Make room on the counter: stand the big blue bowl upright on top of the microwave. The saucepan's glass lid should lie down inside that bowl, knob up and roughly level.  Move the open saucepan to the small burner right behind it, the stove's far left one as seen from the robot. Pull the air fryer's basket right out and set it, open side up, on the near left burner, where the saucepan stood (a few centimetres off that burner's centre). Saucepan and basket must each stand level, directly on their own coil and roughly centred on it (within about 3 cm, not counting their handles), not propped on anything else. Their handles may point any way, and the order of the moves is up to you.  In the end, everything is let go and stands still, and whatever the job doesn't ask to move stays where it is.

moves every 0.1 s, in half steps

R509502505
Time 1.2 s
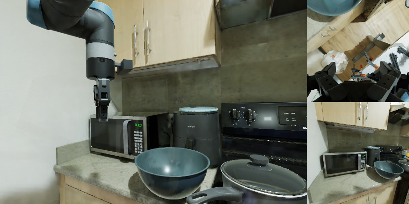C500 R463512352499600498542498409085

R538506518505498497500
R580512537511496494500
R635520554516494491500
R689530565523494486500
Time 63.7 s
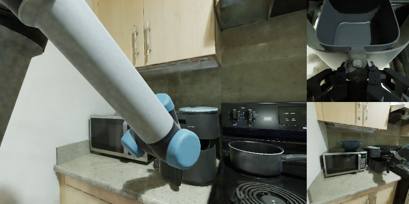C500 R525556406529575560589500455030

R478490459
R477490460
R475490462
R475490462
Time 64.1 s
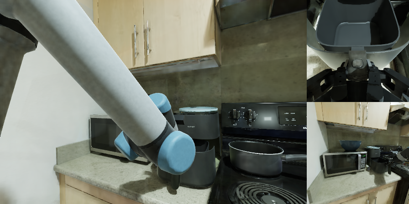C500 R522556402529575560589500455030

R475488462
R475488462
R475492462
R477496463
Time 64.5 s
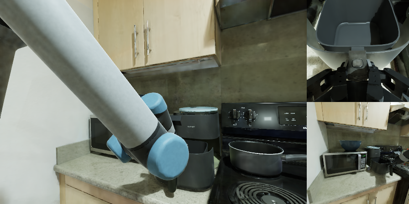C500 R519556397529575560589500455030

R477504466
R480510469
R486512477
R492512485
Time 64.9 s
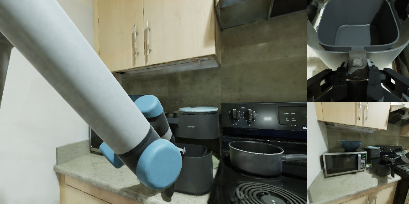C500 R516558394529575560589500455030

R498506490501500499521
R500502494500500500521
R501500496500500500521
R503498497500500500521
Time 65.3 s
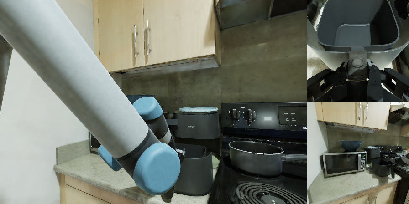C500 R516558393530574560590500456039

R503498497500500500520
R501498499500502500506
R501498499
hold
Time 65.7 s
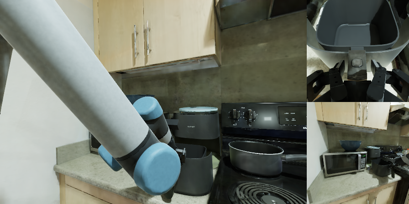C500 R516558393530574560589500455051

hold
hold
hold
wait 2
R497476506490498505500
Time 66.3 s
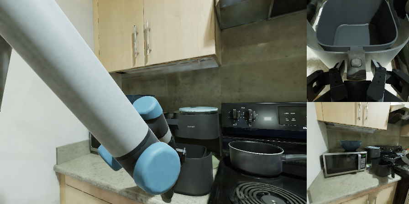C500 R516558393530575559589500455051

R498452511481498510500
R497442516475510516500
R495436520473522521500
R495448517477536525500
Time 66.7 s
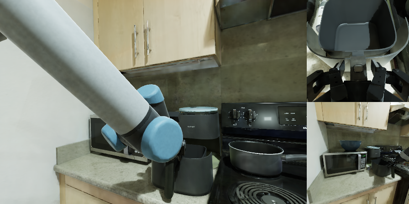C500 R516552394527581552587501451051

R495462517482548527500
R495474514487554526500
R495482514490558526500
R496486513491560525500
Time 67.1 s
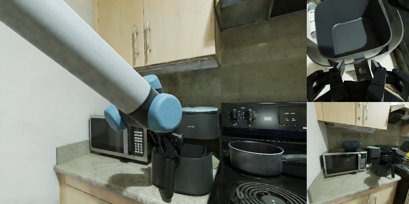C500 R515549396528587540575507434051

R496488513491560525500
R496490513491560525500
R496492513490560526500
R496494513490560526500
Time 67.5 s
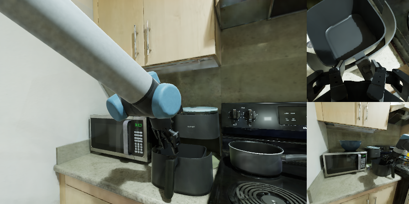C500 R515547397527591530555511417051

R496494513490562526500
R495494514490562526500
R495494514491562525500
R495494514491562525500
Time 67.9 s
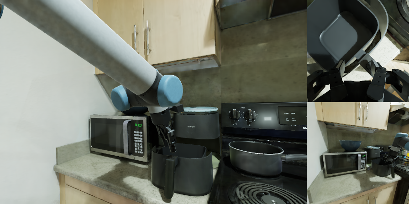C500 R514546399524595520530512405051

R495496514491560525500
R495496514490560526500
R495496514490560526500
R495496514490562526500
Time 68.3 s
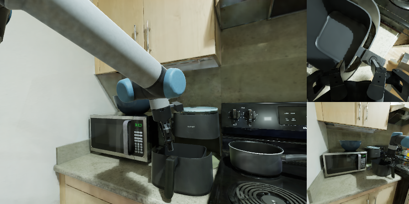C500 R513545400518598511504511401051

R495494514490562526500
R495494514490562526500
R495494514492562527500
R495494514493560526500
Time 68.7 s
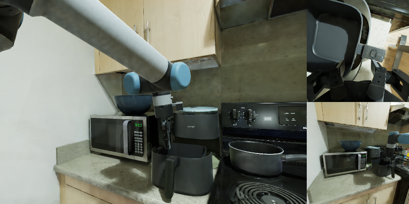C500 R513543402509599504477506403051

R495496514493560526500
R496498510493546520500
R499500507495532514500
R500502506498518509500
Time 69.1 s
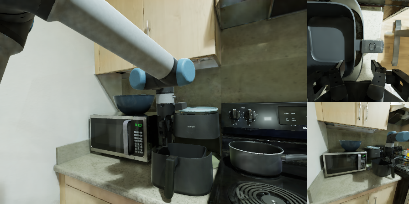C500 R512543403502600500458501409051

R500504503499510504500
R501504501
R501504501
R501504501
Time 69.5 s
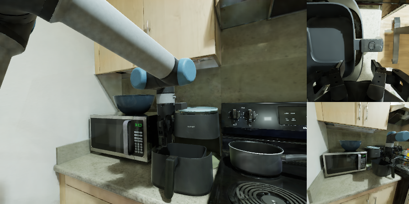C500 R512543403500600500455500411051

R503504500
hold
hold
hold
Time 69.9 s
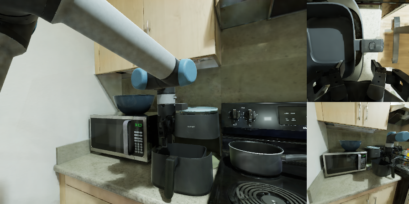C500 R512543404500600500455500411051

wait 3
R499508501
R500520500
R499530499
R499538499
R499542499
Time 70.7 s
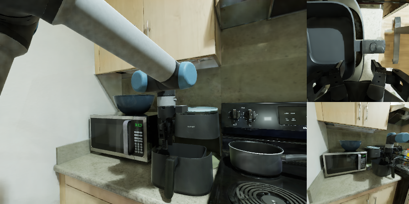C500 R512546404500600500455500411051

R499542499499498501500
R499544499
R499544499
R497544497
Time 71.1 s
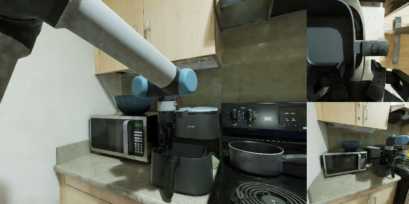C500 R512551404500600500456500410051

R497544497
R497544497
R499546499
R499546499
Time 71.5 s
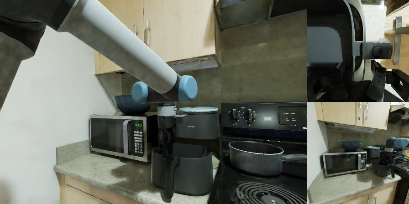C500 R512556403500600500456500410051

R499546499
R499540499
R499534499
R499524499500498500460
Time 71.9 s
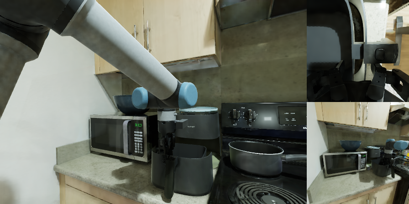C500 R512560403500600500456500410051

R499516499500498500460
R499510499500498500460
R499506499
R499506499500500500460
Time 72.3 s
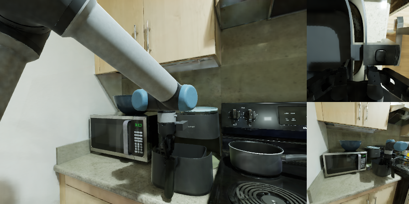C500 R512562403500600500457500410028

R499504499500500500471
R499504499499500501473
R497504497499500501473
R497504497499500501473
R497504497
R497504497
R497504497
R497504497
R494480495
R492456491
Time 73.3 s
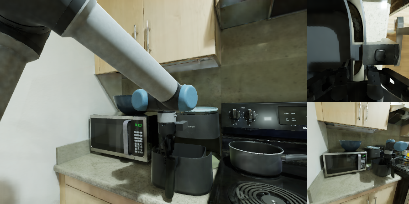C500 R512561403500600500457500410027

R477434466
R463416443
R449404422
R438402404
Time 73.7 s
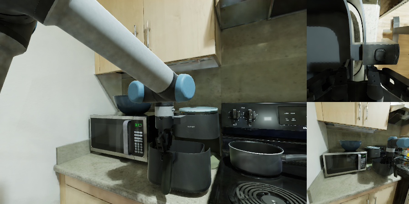C500 R508554397499600499457499410027

R432402396
R428402392
R427404389
R426404388
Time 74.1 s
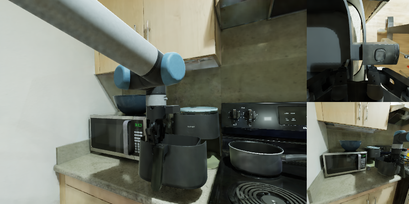C500 R500543385499600499457499410027

R444426415
R461446441
R478466467
R488478484
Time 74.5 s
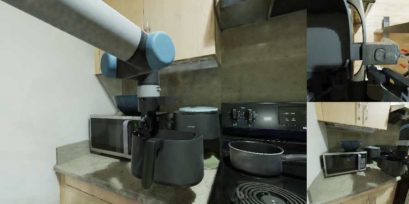C500 R494537376499600499457499410027

R495486493
R497488497
R499490499
R500494500
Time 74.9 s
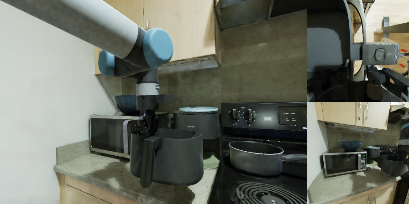C500 R494535375499600500457499410027

R501496501
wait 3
R521502497
R576502487500502500490
R654506463
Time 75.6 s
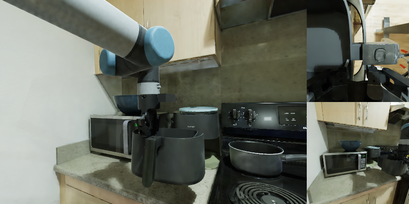C500 R497535375500600500456500410027

R735512429500504500490
R709512435
R754518397500504500490
R691516416
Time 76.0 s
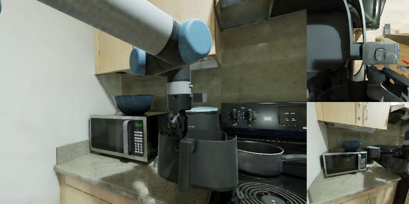C500 R523536367500600500455500411027

R726522377500504500490
R739528344
R694526368
R686528355500504500490
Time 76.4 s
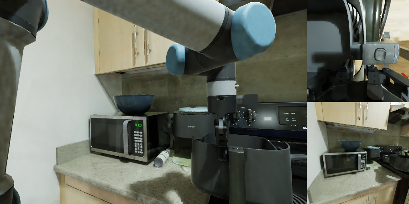C500 R549538352500600500454500411027

R645524377
R601518411
R565514443
R535510470
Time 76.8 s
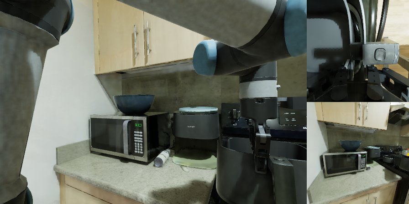C500 R563540340500600500453500412027

R518506486
R508504494
R505504497
R503504500
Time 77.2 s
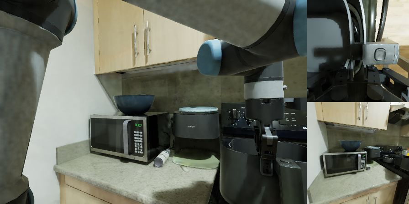C500 R564541338500600500453500412027

hold
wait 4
R500506503
R502512507
R503518511
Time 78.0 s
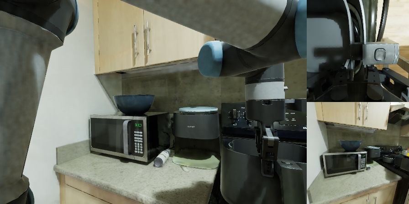C500 R565542339500600500453500412027

R505524512
R503528511
R500530508
R500524506
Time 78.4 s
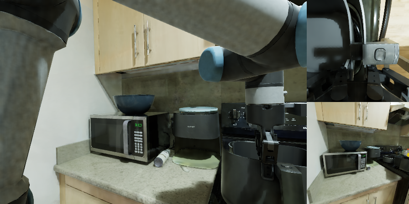C500 R566544340500600500453500412027

R497518503
R497512503500500500525
R496508502500500500525
R496506502500500500525
